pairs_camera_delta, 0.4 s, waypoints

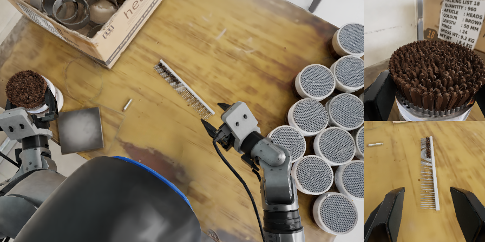R 68 -14 649, -62 -53 58, 72 -68 16, 48. L -327 -59 644, -24 -93 29, 97 -24 5, 70. Camera 700, 0 -21 -98

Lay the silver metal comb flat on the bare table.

R: position x=+0 y=+0 z=+0 rotation rx=+0.0 ry=+0.7 rz=+0.0 grip=+1 | L: position x=+1 y=-1 z=-5 rotation rx=+0.3 ry=+0.2 rz=+0.0 grip=+12
